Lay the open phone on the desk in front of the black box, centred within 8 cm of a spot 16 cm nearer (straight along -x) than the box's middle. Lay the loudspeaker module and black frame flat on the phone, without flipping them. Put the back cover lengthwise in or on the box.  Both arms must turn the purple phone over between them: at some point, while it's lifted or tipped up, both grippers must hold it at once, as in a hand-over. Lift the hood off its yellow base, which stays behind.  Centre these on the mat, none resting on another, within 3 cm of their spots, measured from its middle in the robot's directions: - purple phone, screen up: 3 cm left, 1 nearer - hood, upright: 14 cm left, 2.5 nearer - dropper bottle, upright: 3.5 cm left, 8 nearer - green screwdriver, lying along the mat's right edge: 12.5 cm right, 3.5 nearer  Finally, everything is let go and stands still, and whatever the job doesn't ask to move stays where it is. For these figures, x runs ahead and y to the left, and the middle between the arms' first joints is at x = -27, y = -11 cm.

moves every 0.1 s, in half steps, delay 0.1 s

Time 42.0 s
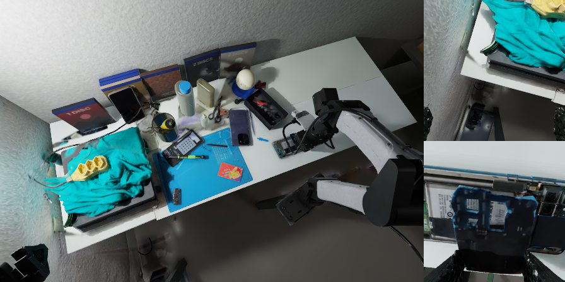C571 R584683311498600496589503546047 L406617227474589537580499559094

R510510514507492500500
R509512508506494499500
R507512507503496499500
R507510507
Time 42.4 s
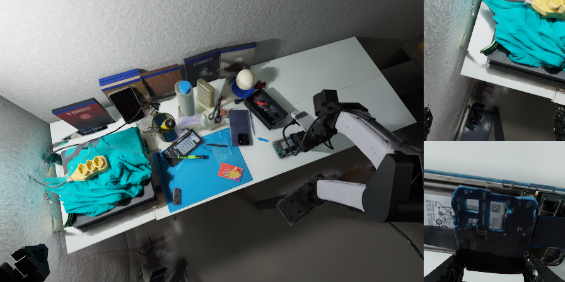C571 R585686311498600497588503547047 L406617227474589537580499559094

R506510509
R507510507504496500500
R507506507504496500500
R507500507
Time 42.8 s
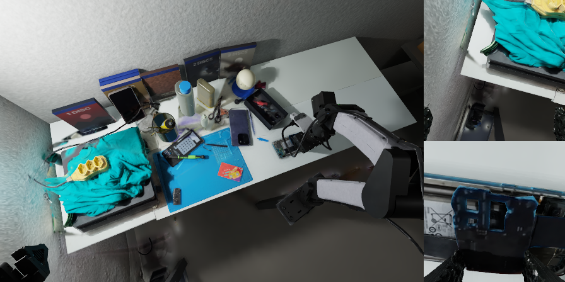C571 R585688311498600497588503547047 L406617227474589537580499559094

R507496507
R506496506
R505496503
R505496503
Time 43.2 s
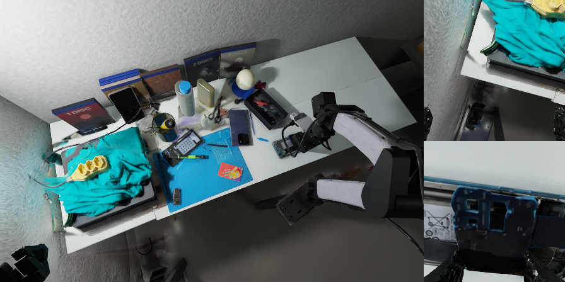C571 R585689312498600498588502548047 L406617227474589537580499559094

R505496503
R503496502
R501496503
R499496502
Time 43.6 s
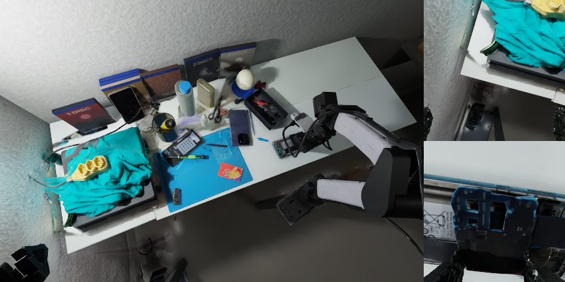C571 R586689312498600498587502549047 L406617227474589537580499559094

R499496502
R499496502
R499496502
R499496502
R499496502
R499496502
R499496502
hold
R499496502
R499496502
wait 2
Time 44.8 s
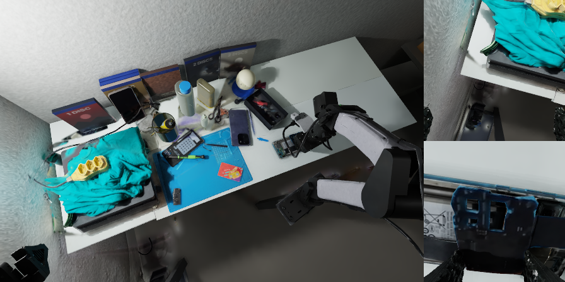C571 R586688312498600499587502549047 L406617227474589537580499559094

hold
hold
R500498500500500500514
R500498500500500500513
R500498500500500500508
